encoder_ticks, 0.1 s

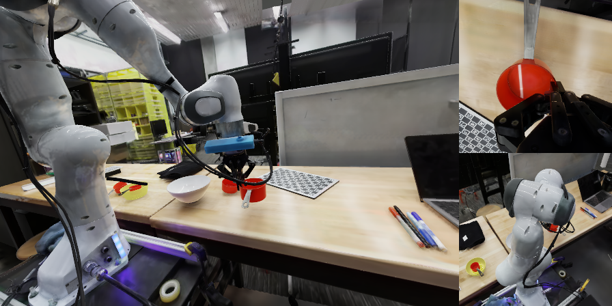R joints -7 -9 -48 -150 -13 145 -53, 262 -354 86, 1 -4 -100, -14 99 -4, 4. Camera -273 -560 337, 90 38 -23, 36 -92 -13
1970,1948,1502,346,1903,3702,1448,4

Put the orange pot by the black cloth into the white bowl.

1964,1935,1505,352,1889,3680,1460,0
